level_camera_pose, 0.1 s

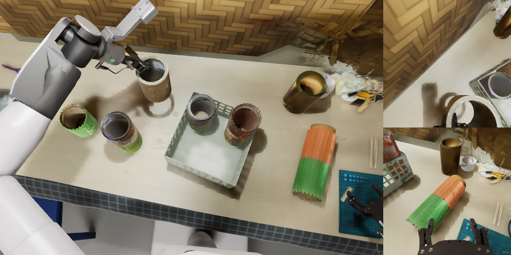R 501 822 38, -22 58 79, 96 0 27, 70. L -140 738 411, 36 89 29, 64 -1 -77, 12. Camera 1010, 0 96 27, 100 0 0
R625706260478558579596500527070 L465684353536589529564499423012

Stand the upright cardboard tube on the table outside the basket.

L465692352537588529564499423000
